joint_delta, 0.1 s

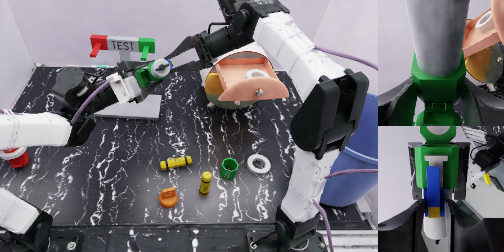R joints 23 102 111 -63 -51 74, 306 -7 336, 4 85 -53, -52 -43 -74, 21. L joints -28 79 36 61 38 37, 314 40 299, 37 -89 27, -53 -43 -73, 46. Camera -254 -10 708, 69 -6 -72, -2 -100 6

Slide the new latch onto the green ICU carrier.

R498513500506502495479 L500500501500502500489
